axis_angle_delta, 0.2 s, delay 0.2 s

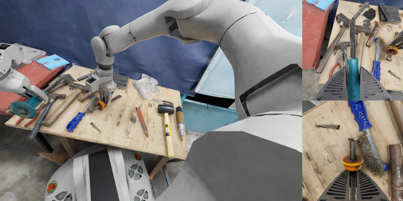R 397 -76 25, 0 1 -100, 84 55 0, 17. L 378 188 132, 31 -22 -92, -41 -91 8, 39. Base. Head -27 47. Camera -115 -3 578, 59 -44 -68, -40 -89 23

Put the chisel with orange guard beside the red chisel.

right position: -0.1 -0.1 0.5; rotation: -0.94 -0.10 0.34 0.6; gripper: 0.0
left position: 0.0 0.0 0.0; rotation: -0.66 -0.49 0.57 0.1; gripper: 0.0
base: 0.0 0.0 0.0
head: 0.0 -0.1
